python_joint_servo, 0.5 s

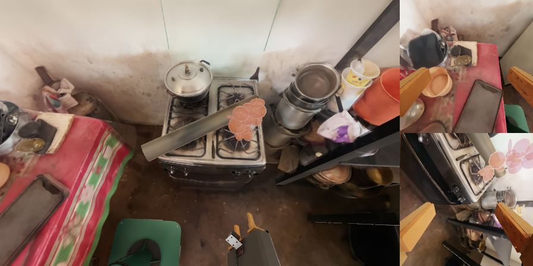R joints 132 44 63 124 -63 39 -48, 291 -531 307, 79 -1 -62, 54 -46 70, 57. L joints -98 23 32 -124 -112 92 -51, 337 496 465, 76 1 -65, 0 -100 -1, 72. Camera 312 -413 867, 43 4 -90, 5 -100 -2
right.servo_j([2.305, 0.770, 1.104, 2.173, -1.095, 0.684, -0.844])
right.gripper.move(0.057)
left.servo_j([-1.718, 0.398, 0.565, -2.156, -1.949, 1.613, -0.893])
left.gripper.move(0.072)

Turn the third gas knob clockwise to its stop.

right.servo_j([1.709, 0.925, 0.862, 2.222, -1.357, -0.122, -0.381])
right.gripper.move(0.046)
